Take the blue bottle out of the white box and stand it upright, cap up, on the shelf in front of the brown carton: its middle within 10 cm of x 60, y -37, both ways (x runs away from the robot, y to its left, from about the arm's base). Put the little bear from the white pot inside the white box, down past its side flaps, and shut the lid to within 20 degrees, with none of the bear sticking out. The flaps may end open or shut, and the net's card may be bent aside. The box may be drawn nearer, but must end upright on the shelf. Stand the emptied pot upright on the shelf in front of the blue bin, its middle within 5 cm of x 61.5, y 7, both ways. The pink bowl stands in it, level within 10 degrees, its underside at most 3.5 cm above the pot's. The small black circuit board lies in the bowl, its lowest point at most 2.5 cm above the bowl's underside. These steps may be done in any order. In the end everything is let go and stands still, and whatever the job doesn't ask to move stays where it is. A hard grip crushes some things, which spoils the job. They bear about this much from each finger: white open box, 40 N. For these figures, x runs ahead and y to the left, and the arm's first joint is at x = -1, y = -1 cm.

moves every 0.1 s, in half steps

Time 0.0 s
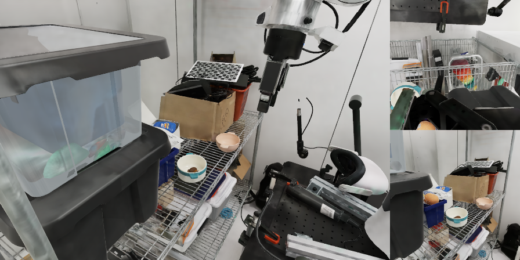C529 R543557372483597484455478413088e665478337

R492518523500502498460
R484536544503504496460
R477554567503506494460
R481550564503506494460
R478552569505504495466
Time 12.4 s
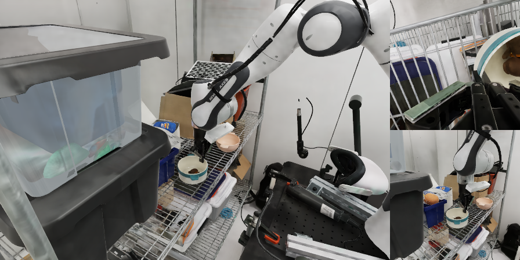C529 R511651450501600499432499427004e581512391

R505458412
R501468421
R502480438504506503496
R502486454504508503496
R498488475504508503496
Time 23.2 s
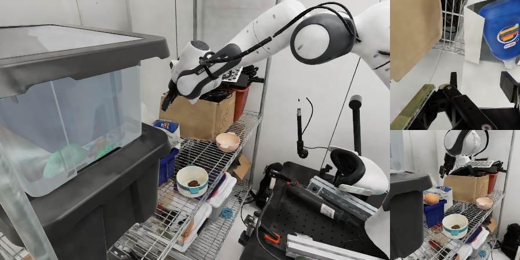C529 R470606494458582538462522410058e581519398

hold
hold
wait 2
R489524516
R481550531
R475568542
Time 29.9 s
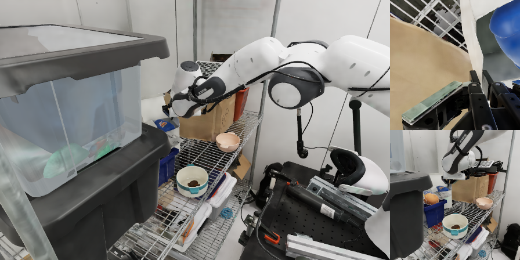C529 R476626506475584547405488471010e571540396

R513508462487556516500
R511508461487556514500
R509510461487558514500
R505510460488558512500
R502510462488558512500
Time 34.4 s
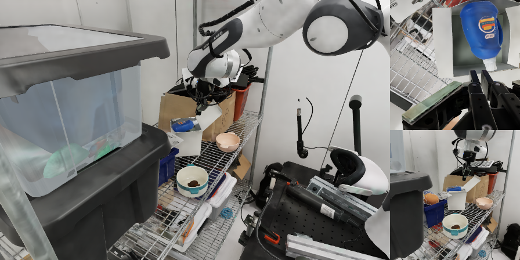C529 R507609484479596517485480597010e579504379

R463502526503496507500
R464502522503496505500
R462504518503496505500
R463504516504496503500
R463504514504496503500
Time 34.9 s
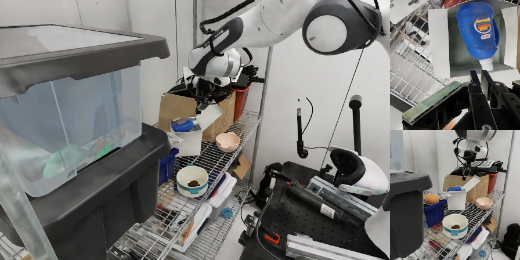C529 R506609485477596516485480597010e579505380

R463504514504496503500
R467504515504496501500
R475502514
R484498511
R493496507
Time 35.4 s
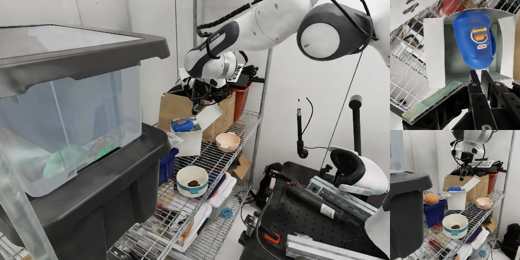C529 R502610487476595517484478596010e578508382

R500494502
R502496498
R505496497
R505498495
R505498495
R505498495
R505498495
R505498495
R505498495
R505498495
R505498495
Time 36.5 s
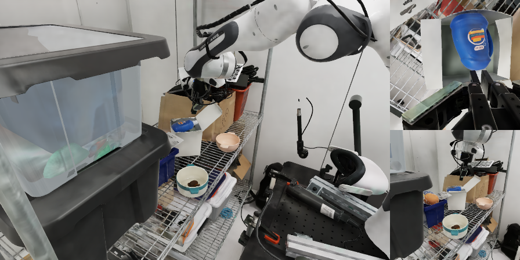C529 R501610488476595518483478596010e578508382

R505498495
R505498495
R503498494
R503498494
R503498494
R501500496
hold
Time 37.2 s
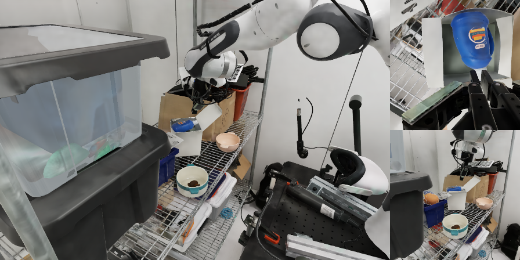C529 R502610487476596518484478596010e578507382

hold
hold
hold
R473510514508500499526
R451520528517502497526
R434526542523504498523
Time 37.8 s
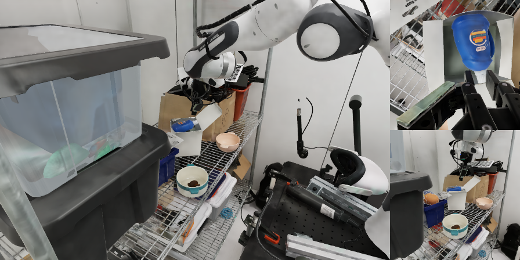C529 R500610487477595519484477596027e577509382

R415536557529504497513
R407546570531504495500
R408546574532504493500
R414550575530504493500
R421550570527502494500
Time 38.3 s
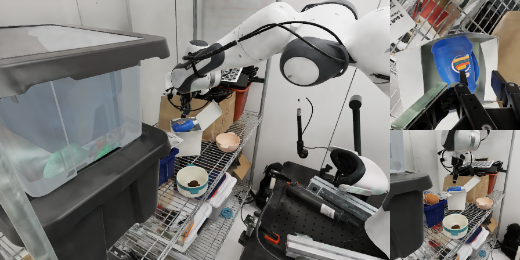C529 R488615493480593532486465593036e570521383

R429548563525500494500
R443538551521500497500
R454538545514498498500
R465538539511498498500
R471538538508498499500
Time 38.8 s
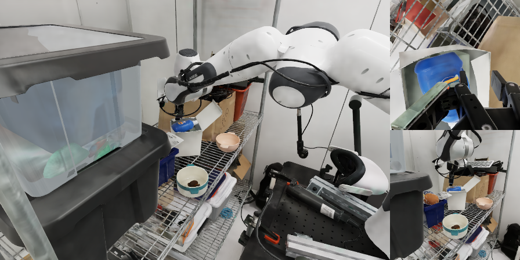C529 R482620498482590539487459590036e567532385

R478532533506498499500
R479532527506498499500
R480532523
R479532519
R481534519
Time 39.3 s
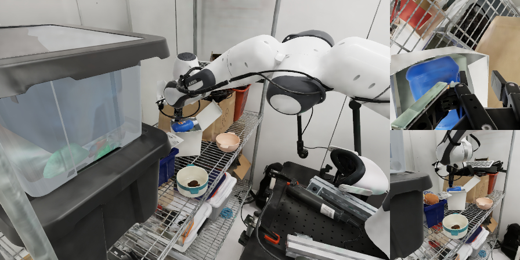C529 R480623501483590540487457590036e567537387

R481534519
R483530517
R483526515
R486522512
R486520510
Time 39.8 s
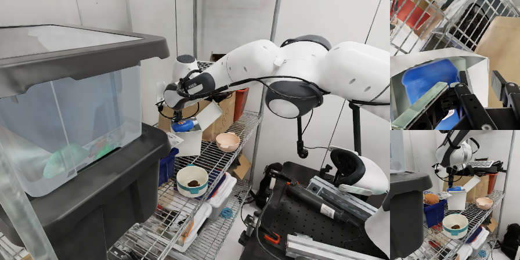C529 R480625502483590541487457589036e567540389

R486518510
R486518510
R487516508
R487512506
R486504500
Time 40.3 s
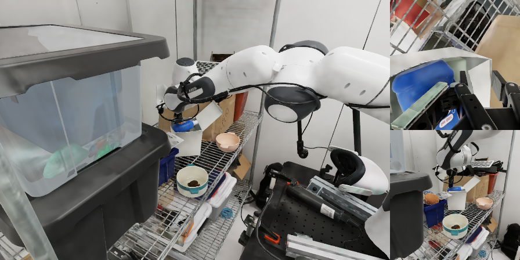C529 R480628504483590541486457589036e567543390

R486496498
R490490496
R496488499
R500490500
R502492500
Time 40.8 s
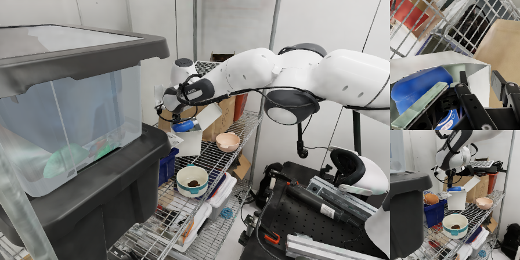C529 R478628504483589542485456588036e567545390

R502496498
R502496498
R503496496
R503496496
R503496496
R503498496
R503498496
R503500496
R503500496
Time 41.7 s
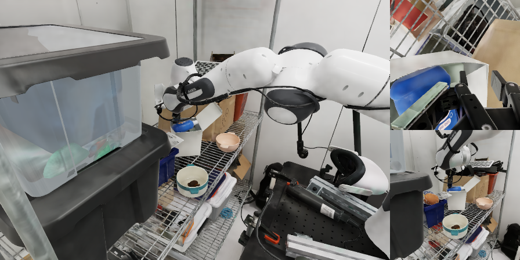C529 R478627504483589542486456588036e567544391

R503502496
R501502496
R499502496
R497502493
R497502495
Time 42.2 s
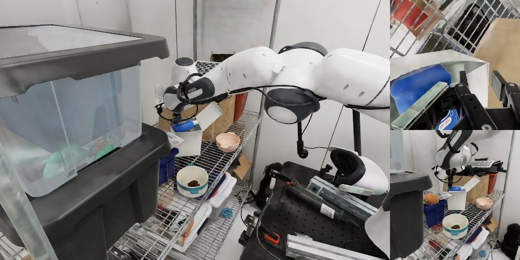C529 R478627504483589542486456589036e567544390

R499500496
hold
hold
hold
hold
